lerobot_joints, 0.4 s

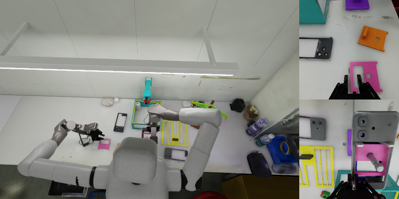R joints 120 22 -127 -105 14 -22 60, 340 -69 150, -2 -1 -100, 1 100 -1, 6. L joints -62 81 92 -87 -39 -18 -64, 330 310 53, -1 -71 -71, -100 1 0, 20. Camera -126 -46 1235, 57 1 -82, 3 -100 1
{"right_j1.pos": 120.4, "right_j2.pos": 21.9, "right_j3.pos": -127.4, "right_j4.pos": -105.3, "right_j5.pos": 14.0, "right_j6.pos": -21.7, "right_j7.pos": 60.5, "right_grip.pos": 9, "left_j1.pos": -61.5, "left_j2.pos": 81.3, "left_j3.pos": 91.8, "left_j4.pos": -86.6, "left_j5.pos": -38.5, "left_j6.pos": -18.2, "left_j7.pos": -63.9, "left_grip.pos": 29}

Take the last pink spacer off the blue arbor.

{"right_j1.pos": 126.1, "right_j2.pos": 23.3, "right_j3.pos": -124.7, "right_j4.pos": -105.1, "right_j5.pos": 20.2, "right_j6.pos": -24.7, "right_j7.pos": 65.6, "right_grip.pos": 0, "left_j1.pos": -61.5, "left_j2.pos": 81.3, "left_j3.pos": 91.8, "left_j4.pos": -86.6, "left_j5.pos": -38.5, "left_j6.pos": -18.2, "left_j7.pos": -63.9, "left_grip.pos": 30}
